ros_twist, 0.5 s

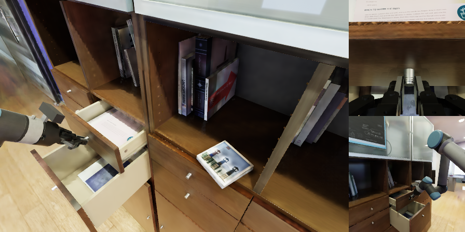R 602 37 -66, 64 0 -77, 0 -100 0, 11. Camera 458 -510 430, 59 49 -64, 64 -77 0

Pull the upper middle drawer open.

twist: {linear: {x: -0.055, y: 0.000, z: 0.001}, angular: {x: 0.01, y: 0.07, z: 0.00}}
gripper: {position: 0.000}
